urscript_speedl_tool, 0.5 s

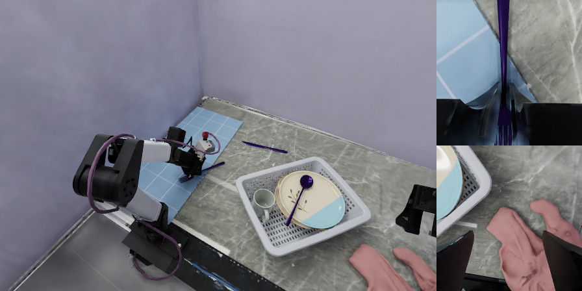R 470 470 185, 21 76 62, 95 -1 -31, 86. L -84 682 495, 60 73 32, 47 0 -88, 11. Camera 703, -1 73 68, 100 1 0

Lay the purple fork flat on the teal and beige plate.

speedl(in_tool([0.000, 0.000, 0.000, 0.00, 0.00, 0.00]), a=5) # right
rq_move(0) # right
speedl(in_tool([0.054, 0.001, -0.063, 0.01, -0.01, 0.01]), a=5) # left
rq_move(255) # left
